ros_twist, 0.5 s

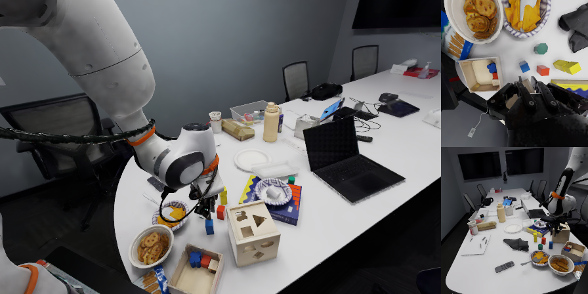R 397 -150 129, 0 0 -100, 100 -1 0, 30. Camera 33 -380 683, 76 35 -55, 38 -92 -7

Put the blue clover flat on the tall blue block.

twist: {linear: {x: -0.110, y: -0.011, z: -0.008}, angular: {x: 0.00, y: 0.00, z: -0.43}}
gripper: {position: 0.031}
